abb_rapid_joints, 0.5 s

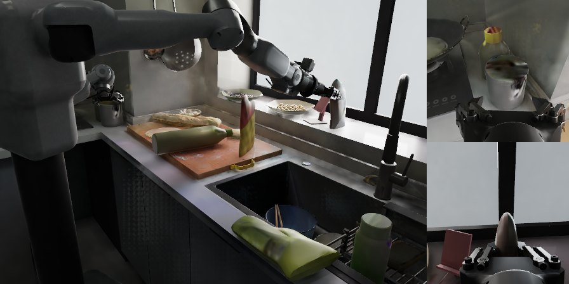R joints 31 50 -107 41 133 6 14, 853 -577 238, 85 -36 -37, -39 -92 0, 31. L joints 45 -70 -16 -99 -60 31 -82, 566 388 131, 54 61 -57, 75 -66 0, 89. Camera -490 -921 553, 77 53 -35, 56 -83 0
T_ROB_R: MoveAbsJ [31.3,50.1,-106.6,41.2,133.4,5.8,14.4], vmax, fine, tool0;
T_ROB_R: g_MoveTo 31.0;
T_ROB_L: MoveAbsJ [44.5,-70.2,-16.1,-99.2,-60.1,31.2,-82.1], vmax, fine, tool0;
T_ROB_L: g_MoveTo 89.4;

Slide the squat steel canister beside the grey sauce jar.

T_ROB_R: MoveAbsJ [29.9,50.4,-106.5,40.5,133.6,6.4,14.1], vmax, fine, tool0;
T_ROB_R: g_MoveTo 58.3;
